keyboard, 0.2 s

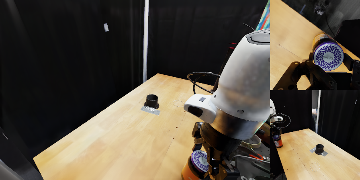R 196 353 177, -1 100 1, -2 1 -100, 66. Camera 478, -1 50 87, 100 1 0

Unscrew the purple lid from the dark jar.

> f3 x40
